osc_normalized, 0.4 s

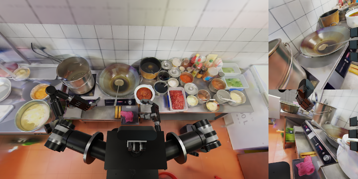R 282 -63 199, -3 90 -43, -81 24 54, 114, tips -112 -40 144, -161 -174 131, -136 -195 131, -109 -214 123. L 417 445 187, 92 0 -38, 0 -100 -1, 114, tips -112 41 144, -161 174 130, -136 197 130, -109 216 122. Camera -123 23 1367, 47 -2 -88, 0 -100 2

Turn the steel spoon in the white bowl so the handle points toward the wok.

[0.008, 0.107, 0.006, 0.001, -0.001, 0.093, -1.00, 0.000, 0.000, 0.000, 0.000, 0.000, 0.000, 0.000, 0.000, 0.000, 0.000, 0.000, 0.000, 0.000, 0.000, 0.000, 0.000, 0.000, 0.000, -1.00, 0.000, 0.000, 0.000, 0.000, 0.000, 0.000, 0.000, 0.000, 0.000, 0.000, 0.000, 0.000]
